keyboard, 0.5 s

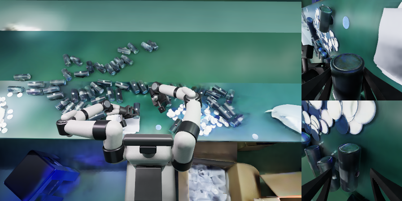R 96 1166 594, 54 83 16, -79 56 -24, 61. L -109 1126 469, 80 60 -1, -60 80 1, 45. Camera 1233, 0 89 46, 100 0 0

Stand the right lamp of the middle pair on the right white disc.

R> d12 f14 w3 e3 x4 L> a1 r1 w1 x10
